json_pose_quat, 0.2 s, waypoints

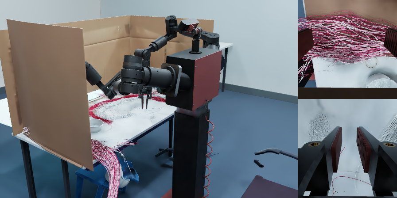R 365 -120 79, -1 9 -100, 89 45 3, 20. L 372 477 193, -1 3 -100, 100 2 -1, 86. Camera -817 1438 848, 56 -76 -34, -81 -59 0
{"right": {"position": [0.365, -0.120, 0.079], "rotation": [0.025, -0.525, -0.850, -0.035], "gripper": 0.020}, "left": {"position": [0.372, 0.477, 0.193], "rotation": [0.013, -0.699, -0.715, -0.007], "gripper": 0.086}}

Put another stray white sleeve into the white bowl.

{"right": {"position": [0.344, -0.170, 0.058], "rotation": [0.000, -0.469, -0.883, -0.007], "gripper": 0.022}}
